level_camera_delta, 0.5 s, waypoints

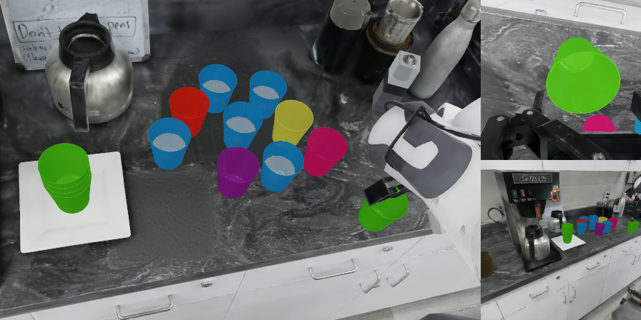R 392 751 439, -6 98 18, -92 1 -38, 88. Camera 854, 13 83 54, 99 -15 0

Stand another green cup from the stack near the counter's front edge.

R292453492498501500500
